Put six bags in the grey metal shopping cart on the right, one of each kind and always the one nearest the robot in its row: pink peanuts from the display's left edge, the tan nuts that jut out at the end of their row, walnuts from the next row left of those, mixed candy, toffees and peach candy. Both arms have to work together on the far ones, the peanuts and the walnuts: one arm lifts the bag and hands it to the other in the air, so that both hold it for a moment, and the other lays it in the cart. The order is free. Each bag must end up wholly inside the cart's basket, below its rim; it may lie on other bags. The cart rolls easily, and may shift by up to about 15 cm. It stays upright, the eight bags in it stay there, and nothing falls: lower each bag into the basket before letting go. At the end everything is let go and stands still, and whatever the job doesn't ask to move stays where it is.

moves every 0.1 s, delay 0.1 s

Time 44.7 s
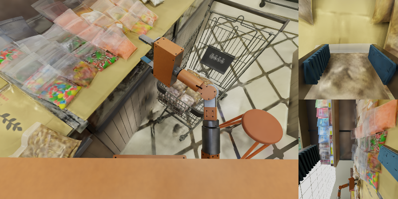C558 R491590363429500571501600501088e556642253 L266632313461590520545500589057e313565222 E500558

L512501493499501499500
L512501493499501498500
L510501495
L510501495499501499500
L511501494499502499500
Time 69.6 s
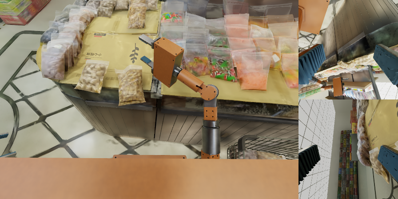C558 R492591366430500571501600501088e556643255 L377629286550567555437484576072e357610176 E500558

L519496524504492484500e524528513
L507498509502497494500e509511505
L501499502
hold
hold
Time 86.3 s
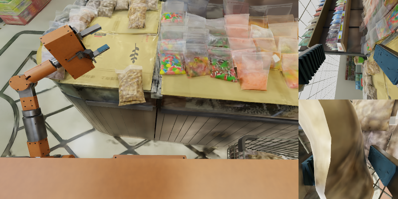C558 R645689271522566572482575436058e562629179 L459577364579489561508599506073e404645269 E500558

R499503502
hold
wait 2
R500503500
R500505500
R500505500
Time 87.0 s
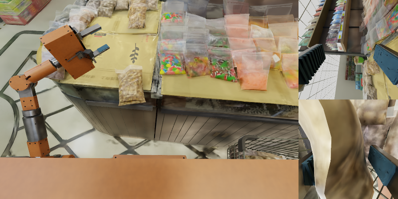C558 R643694272520567571481574436058e560630181 L459577364579489561508599506073e404645269 E500558

R500505500
R500505500
R500505500
R500504500
R500504500
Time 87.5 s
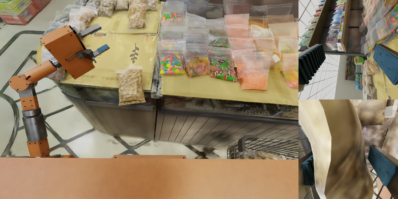C558 R643696272520567571481574436058e560631182 L459577364579489561508599506073e404645269 E500558

R500505500
R500505500
R500505501
R500505500
R500505500
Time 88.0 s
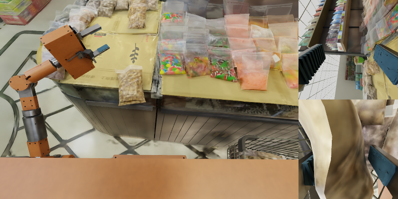C558 R643698272520567572481575436058e561631183 L459577364579489561508599506073e404645269 E500558

R500506500
R500505500
R500500500
R500500500
hold
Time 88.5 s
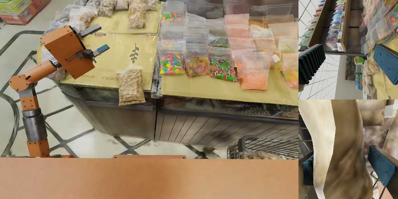C558 R644699272521566572481575436057e561632183 L459577364579489561508599506073e404645269 E500558

hold
hold
R500501500500500500526
R500501500500500500526
R500500500500500500521
R500500500500500500509
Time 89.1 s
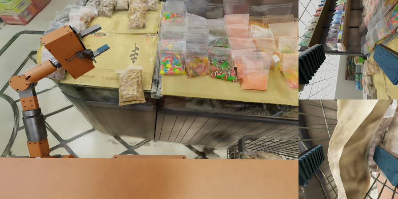C558 R644700272521567571481574436078e561632183 L459577364579489561508599506073e404645269 E500558

hold
hold
hold
R497483489
R494466478
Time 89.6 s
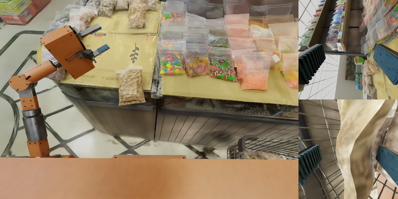C558 R643698272520567572482575436082e560631182 L459577364578489561508599506073e404645269 E500558

R494461472
R493461472
R496466483500501500506
R499470493500501500506
R500471497
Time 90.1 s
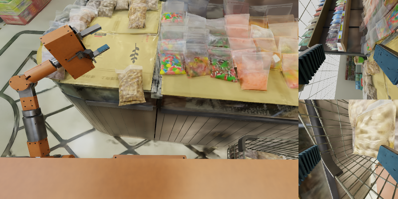C558 R641678261521566572481575436087e556621172 L459577364579489561508599506073e404645269 E500558

R500471498
R500483498
R500497499
hold
hold
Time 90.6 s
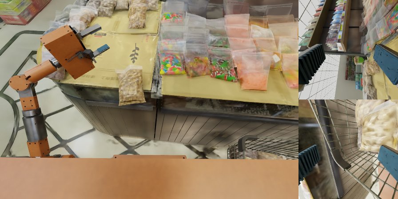C558 R640669261521566572481575437088e557618169 L459577364579489561508599506073e404645269 E500558

R500501502499498499500e504501499
R498502511497493494500e510502497
R496503521495486488500e518503495
R492502531494480482500e527504493
R489501537493475476500e533504491
R483499541493470472500e540503491
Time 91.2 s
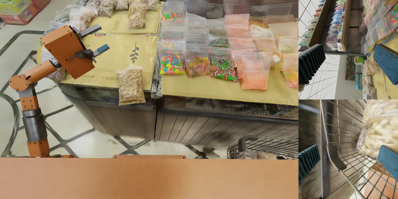C558 R638670271519568571513570429088e566619166 L459577364579489561508599506073e404645269 E500558

R477496545494466468500e547502491
R469493544495463465500e551500492
R461489541497461462500e553498493
R455487535499460462500e555495495
R447486528501459463500e555492497
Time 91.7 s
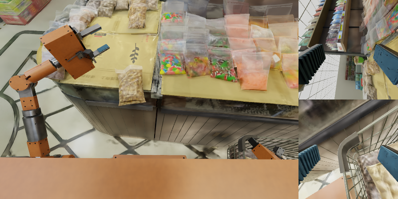C558 R620666295513563576593520468088e594618162 L459577364579489561508599506073e404645269 E500558

R443485519504460464500e553489499
R441485510506463467500e550487500
R443486501507466471500e546487502
R449488495507470476500e539487503
R456491491506475481500e532489504
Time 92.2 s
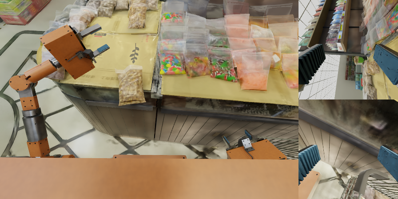C558 R591657300493552585587461531088e617613161 L459577364579489561508599506073e404645269 E500558

R467494490505482487500e523491503
R482497493503490493500e513495502
R494500497500497498500e505499501
hold
hold
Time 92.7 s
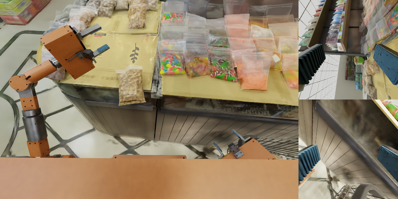C558 R582656297485549586574449543088e625610162 L459577364579489561508599506073e404645269 E500558

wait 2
R498502502501499499500e498503501
R491507507502498496500e490512504
R481513513504497493500e479524509
R469515521507496491500e469533515
R455515528508493489500e461539522
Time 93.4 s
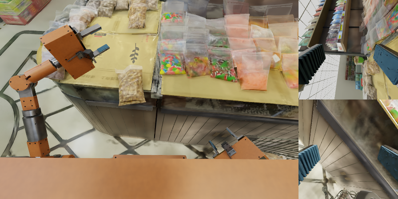C558 R576659301485546587567440543088e619617166 L459577364579489561508599506073e404645269 E500558

R439510533510490487500e455543529
R425502539513489485500e449543536
R411491541515487483500e446541543
R402478541518485483500e446536548
R400467536519485483500e448528548
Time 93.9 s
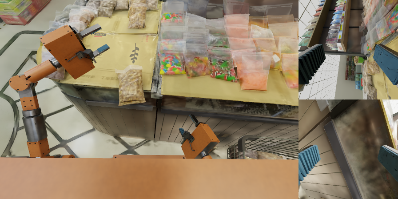C558 R539661320478531593536414537088e595637183 L459577364579489561508599506073e404645269 E500558

R402458530520486483500e451522548
R411454521520487485500e458515543
R425457513518489487500e466509537
R445465508514493490500e474505528
R466477504509496494500e484503517
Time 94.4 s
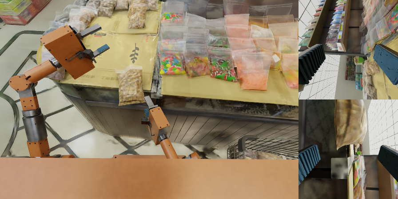C558 R493639333462507592502400508088e574646205 L459577364579489561508599506073e404645269 E500558

R488491501503498499500e494501506
R498499500
hold
hold
hold
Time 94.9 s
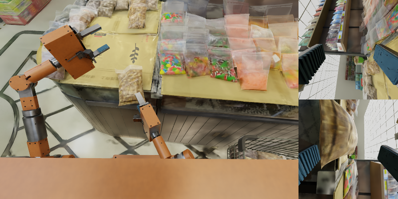C558 R487635333459503591498400503088e569647209 L459577364579489561508599506073e404645269 E500558

R499506502
R498512503
R499511502
R497506507
R495502512e492501509
R495500513e492501511
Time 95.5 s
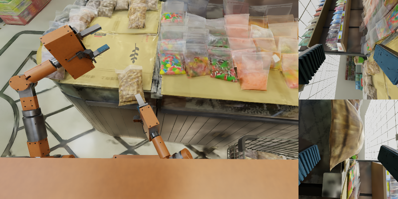C558 R486640336459504591497400503088e568646209 L459577364579489561508599506073e404645269 E500558

R495500513
R495500513
R496500510
R496500510
R496500510
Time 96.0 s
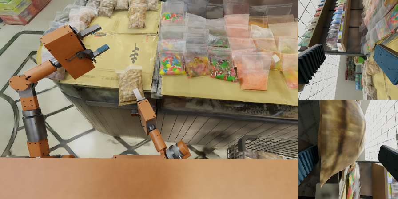C558 R484639342459503591498400503088e565647215 L459577364579489561508599506073e404645269 E500558

R496500509
R496500508
R497500507
R497500507
R497501507
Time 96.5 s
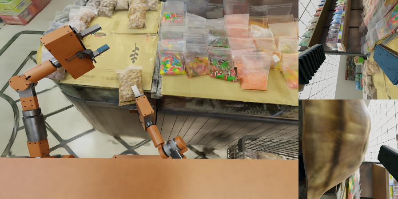C558 R482639346459503591498400503088e563647220 L459577364579489561508599506073e404645269 E500558

R498501506
R498500505
R498500504
R498500504
R499497502500501500494
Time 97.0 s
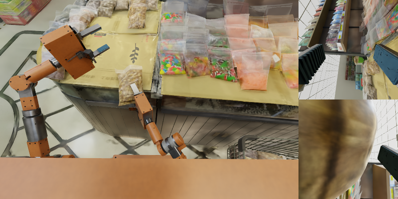C558 R481639349459503591497400503088e562647223 L459577364579489561508599506073e404645269 E500558

R500493501500501500494
R500492500500500500489e506503509
R500491500500500500491e508504509
R500494500501500500460
R500498500501500500460
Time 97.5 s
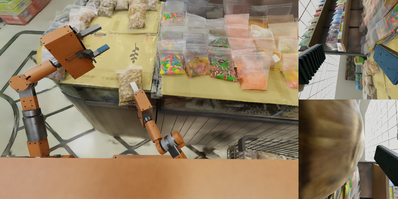C558 R480636350460503592498400503072e563648225 L459577364579489561508599506073e404645269 E500558

R500501500500500500460
R499501500500500500460
R500500500500500500460
R500500500500500500464
R500500500500500500465
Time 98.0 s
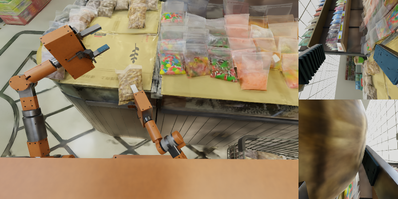C558 R480636350460503592498400503036e563648226 L459577364579489561508599506073e404645269 E500558

R500500500500500500465
R500500500500500500466
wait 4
R500489500500499499490
R500478499
R500461507
R501450514
R500468509
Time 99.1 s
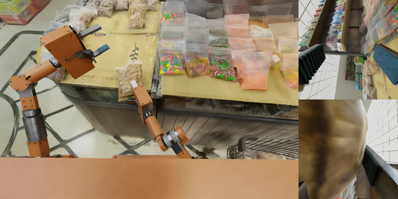C558 R481626351460506591496400504036e565649232 L459577364579489561508599506073e404645269 E500558

R500491503
hold
hold
hold
R503498500500500502490e499500496
R513493500499502507490e497500486
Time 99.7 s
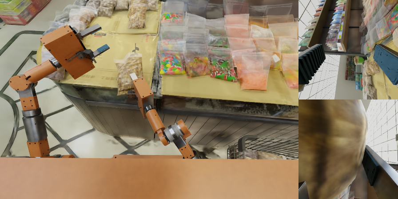C558 R481619353459504591498400503035e564648235 L459577364579489561508599506073e404645269 E500558

R528488500498506513490e493499473
R545485500498509519490e490496460
R565487499499512521490e488492448
R586489496500516522490e486487440
R604498490500520521490e485480436
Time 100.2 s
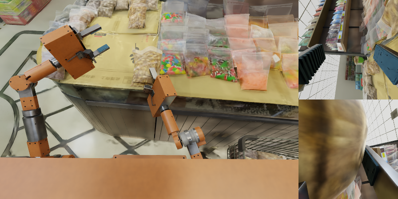C558 R505611353475494597528404501035e560645218 L459577364579489561508599506073e404645269 E500558

R619499478502523518490e484473434
R626504465502524512490e484467435
R626504451503525506490e484461438
R619500439503524500490e485457442
R603494432502520495490e486453447
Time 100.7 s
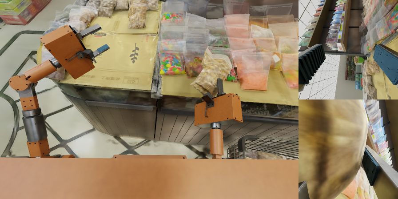C558 R569609334520484597546414477035e552629185 L459577364579489561508599506073e404645269 E500558

R583484431501516490490e488452454
R564479435500512488490e490454462
R546477445500508487490e491458469
R530478458499505488490e493465478
R518483470498503491490e495473484
